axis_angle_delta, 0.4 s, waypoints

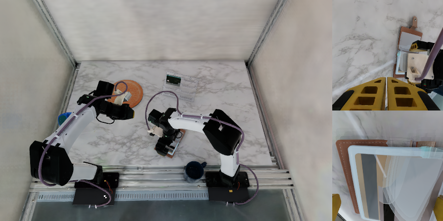R 168 -26 23, -14 3 -99, 88 -46 -14, 93. L 261 140 163, 18 -61 -78, -27 -79 55, 0. Camera -173 -10 954, 51 -1 -86, -1 -100 1

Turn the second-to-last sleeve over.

right position: 0.2 0.2 0.7; rotation: 0.71 -0.59 -0.38 1.5; gripper: 9.3
left position: 0.0 0.0 0.0
